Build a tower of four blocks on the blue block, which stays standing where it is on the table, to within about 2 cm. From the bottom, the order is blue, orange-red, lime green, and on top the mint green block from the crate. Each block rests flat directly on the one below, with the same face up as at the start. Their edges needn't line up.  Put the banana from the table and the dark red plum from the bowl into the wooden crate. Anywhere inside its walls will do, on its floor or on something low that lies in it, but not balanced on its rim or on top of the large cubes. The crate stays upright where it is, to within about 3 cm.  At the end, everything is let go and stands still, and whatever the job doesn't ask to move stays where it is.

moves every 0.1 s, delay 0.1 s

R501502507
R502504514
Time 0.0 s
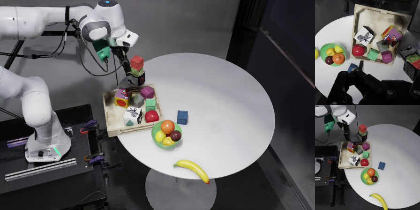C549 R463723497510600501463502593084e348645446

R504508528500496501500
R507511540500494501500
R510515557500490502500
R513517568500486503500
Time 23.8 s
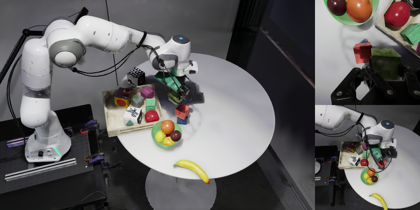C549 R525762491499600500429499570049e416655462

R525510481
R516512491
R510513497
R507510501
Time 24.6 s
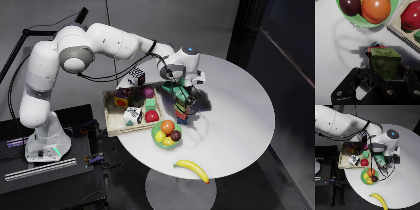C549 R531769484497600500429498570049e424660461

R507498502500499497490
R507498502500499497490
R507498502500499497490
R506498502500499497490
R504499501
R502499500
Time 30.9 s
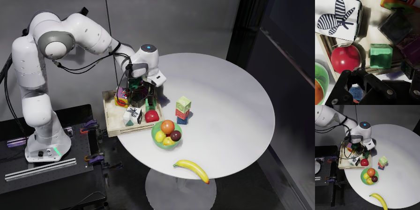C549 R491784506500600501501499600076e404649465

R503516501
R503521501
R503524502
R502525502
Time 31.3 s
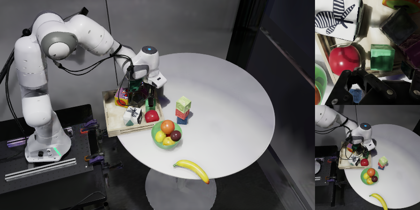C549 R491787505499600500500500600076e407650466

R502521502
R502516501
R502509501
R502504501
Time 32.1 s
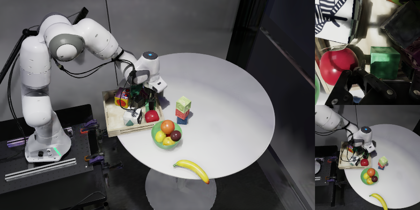C549 R491795506499600500500500600076e412653468

hold
hold
hold
hold
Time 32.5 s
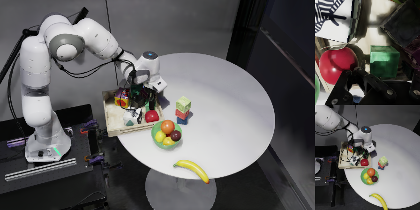C549 R492794506500600500500500600076e412653468

hold
hold
R499500498
R499500498500500500460
R499500498500500500460
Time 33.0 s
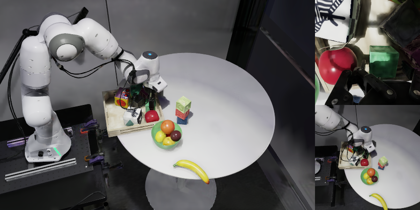C549 R492794506500600500500500600076e412653468

R499500499500500500460
R499500499500500500460
R498500499500500500460
R498500499500500500460
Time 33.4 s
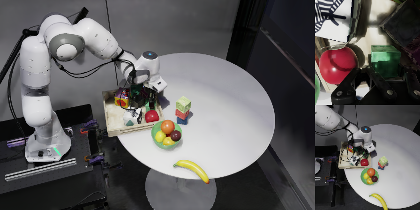C549 R492794506500600500500500600049e412653468

R498500499500500500460
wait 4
R498494499
R498487499
R498476499
R498465499
R499450498
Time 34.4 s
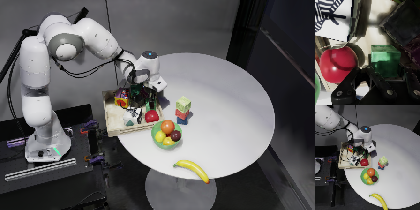C549 R492793506500600500500500600048e410652468

R499440497
R506429493
R514423490
R529420484
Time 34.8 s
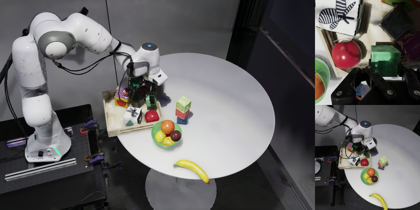C549 R493780505502600499501501600048e404648465

R540419479
R553427474502498503490
R562434471502498503490
R565449472502498503490
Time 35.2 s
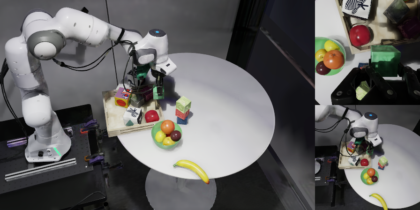C549 R505758497503600498502502600048e399646462

R568463475503498504490
R565483480503498505490
R561497484503498505490
R548511492503498505490
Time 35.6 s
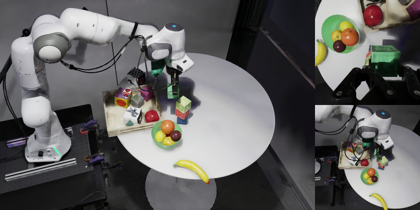C549 R522746486504600497502503600048e406649461

R536520498504498505490
R522521504504498504490
R512518507505497504490
R508510508505497503490
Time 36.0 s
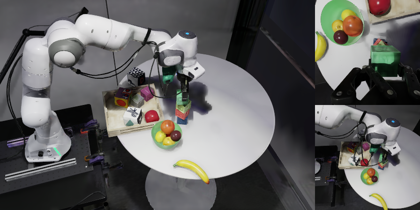C549 R531753483501600496502504600048e417655462

R507505508505498501490
R507500507505498501490
R507499507505498501490
R506499507505498501490
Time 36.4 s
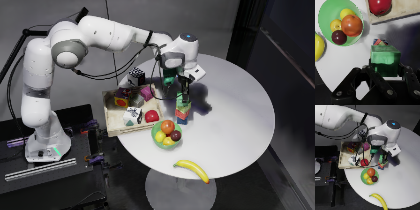C549 R532756483501600496502504600048e418656462

R506499507505498501490
R506499507505498501490
R506499507505498501490
R506499506504499501490
R506499505503499501490
R504499504
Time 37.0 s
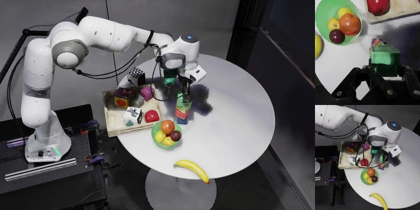C549 R533756484500600499500501600048e419656462

R501500503
R498500502
R497500501
R497500501
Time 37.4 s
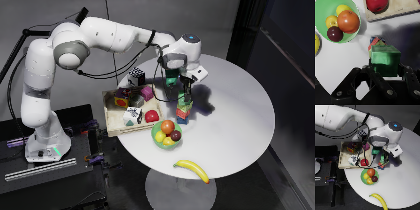C549 R534755485500600501500499600048e420657462

R497500500
R498500500
hold
hold
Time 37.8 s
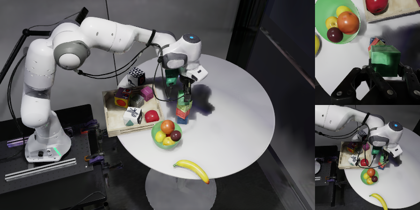C549 R534755485499600500500500600048e420657462

hold
R499500500500500500536
R499500500500500500536
R499500500500500500536
R499500500500500500530
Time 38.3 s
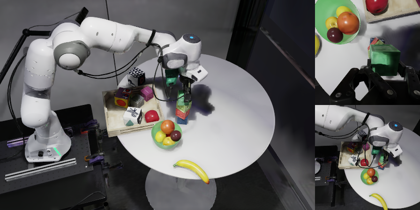C549 R533756485499600500500500600060e420657462

R500499499500501499518
R500499498500501499507
hold
hold
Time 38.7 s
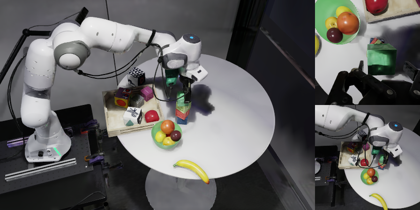C549 R533756485499600500500499600084e420657462

hold
hold
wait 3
R499494500500500500492
R498490500500500500492
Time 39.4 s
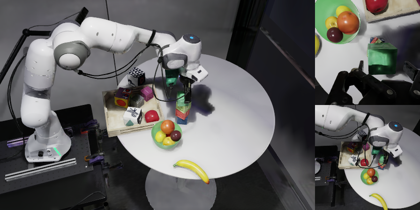C549 R534756485500600501500499600084e420657462

R498480500500500500492
R498472500
R498463491499501501500
R497458482499502502500
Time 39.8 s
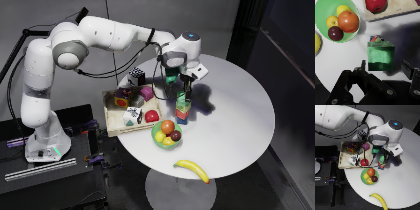C549 R534752485501600501500499600076e419656461

R499467462499505502500
R501479445499508502500
R502499429499511502500
R502514422500513502500
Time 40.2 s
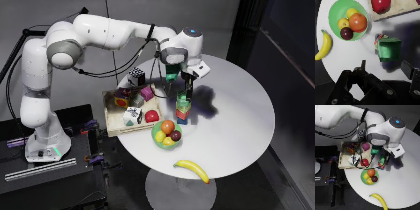C549 R535743475502600500507500600076e416654459

R500527421500514503500
R501536424501515502500
R504544427500515501500
R507549429500515500500
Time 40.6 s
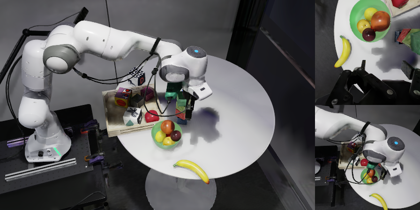C549 R535748450500600500523500597076e418655453

R508553432500515500500
R508555434500515501500
R508553441500514501500
R508551448499512501500
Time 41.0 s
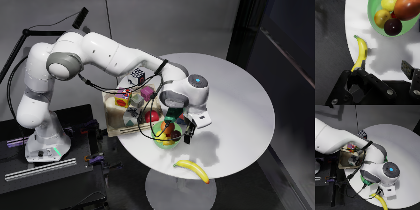C549 R536763429500600501539499592076e423659449

R509545461499509500500
R510539472499507500500
R510530483499504500500
R510522490
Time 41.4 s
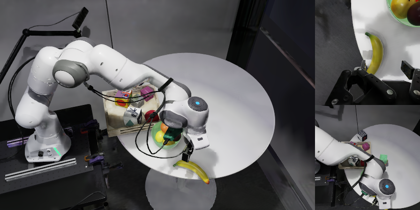C549 R536776416500600501548499588076e429664445

R510513495
R509507497
R509503497
R508503497
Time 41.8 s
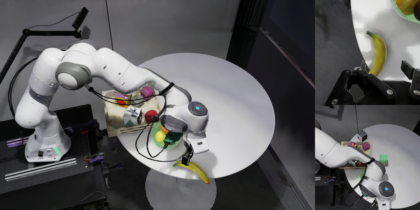C549 R536780415500600501549499587076e431666445

R508503497
R507503498
R507504498
R505503498
R502502499
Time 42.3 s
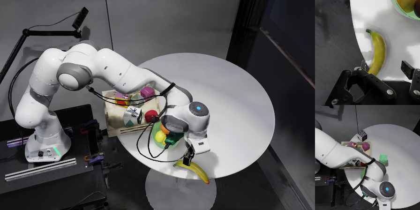C549 R538780415501600501549499587076e431666444

hold
R498499501
R498498502
R497498502
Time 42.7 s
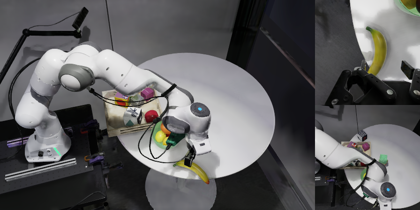C549 R539781414501600500549500587076e433668445

R497498501
R497499500
R498499500
R498499500
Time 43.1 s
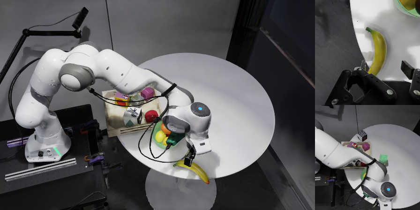C549 R538781414500600500549500587076e433668445

R499499501
R499499501
R500506503500498500500
R502513505500496500500
R502525505500496500500
R502537504500497500500
R503545502
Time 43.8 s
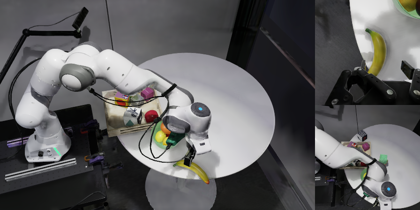C549 R538783415499600500548501588076e434669445

R504548501
R505542500500498498500
R505534501501497497500
R506521501501497497500
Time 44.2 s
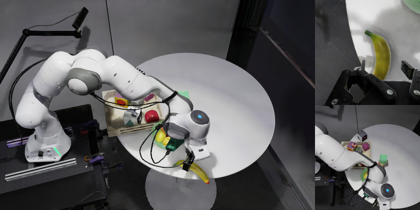C549 R537795416497600500548502588076e437673445

R506511501501498497500
R506505501501498497500
R507503501501498497500
R507503500501498497500
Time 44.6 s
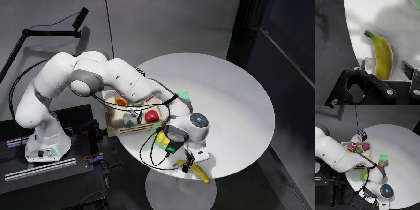C549 R537798416497600500547501588076e439675445

R506503500501498497500
R505504500
R503504500
R501504500
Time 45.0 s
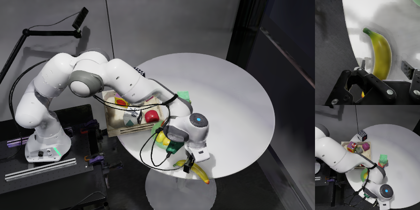C549 R538798416500600500546500589076e439675444

R500503500
hold
hold
hold
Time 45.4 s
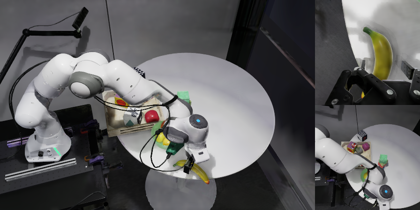C549 R539799416500600501546499589076e439675444

hold
R500499500500500500460
R500499500500500500460
R500499500500500500460
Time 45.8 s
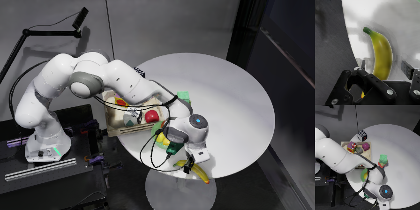C549 R539800416500600501546499589069e439676444

R500499500500500500460
R500499500500500500460
R500499500500500500464
R499499500500500500465
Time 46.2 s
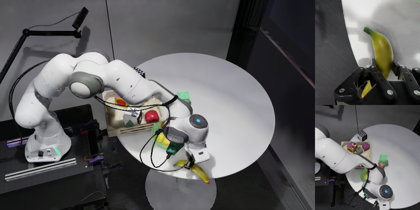C549 R539799416500600501546499589035e439675444

R499499500500500500466
R499499500500500500466
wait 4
R499493500
R499486500
R499476500
R498466500
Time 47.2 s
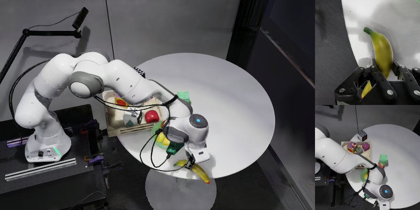C549 R539799416501600501546499589035e438675444

R496455501
R492448501
R479444510499502503490
R467443519499504503490
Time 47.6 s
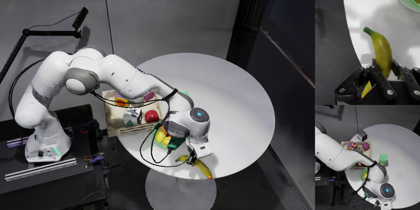C549 R541787416503600502545497589035e434670444

R449450533498508503490
R433457544498512504490
R420466551497514504490
R413471553497515504490
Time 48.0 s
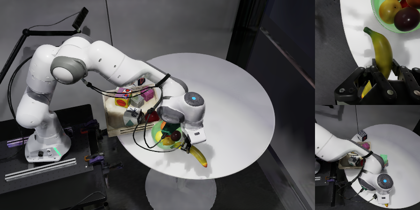C549 R533773426502600504551496586035e424660448

R412477553497516502490
R413481552496517501490
R415485550496518500490
R417488551496519500490
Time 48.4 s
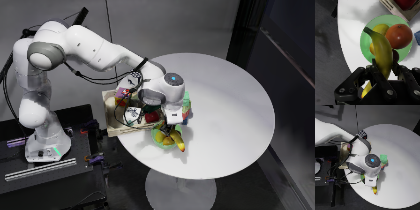C549 R511767444499600503564498576035e406648452

R419491551497519499490
R420493552497518498490
R421495551496518498490
R422497550496518498490
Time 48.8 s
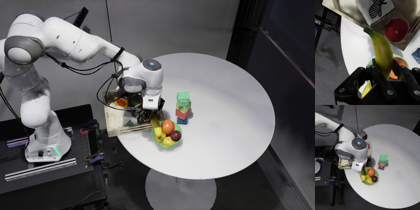C549 R490765462498600504578499563035e387642452

R424500549496517498490
R425503548496517497490
R427509547497516497490
R428514548498515497490
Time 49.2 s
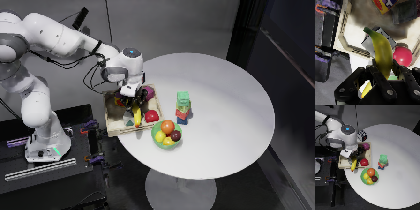C549 R469767480497600502587502549035e372641452

R437523542499513497490
R447530535499511497490
R465534520499508497490
R480536509500506498490
